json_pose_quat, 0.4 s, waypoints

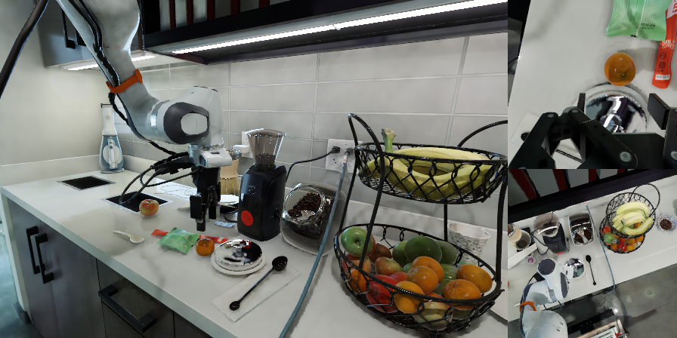R 487 -58 107, 1 0 -100, 95 30 1, 72. Camera 13 -479 402, 84 49 -22, 51 -86 3
{"arm": {"position": [0.487, -0.058, 0.107], "rotation": [0.002, 0.591, 0.807, 0.003], "gripper": 0.072}}

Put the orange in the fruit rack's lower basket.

{"arm": {"position": [0.499, -0.038, 0.090], "rotation": [-0.002, 0.576, 0.817, 0.000]}}
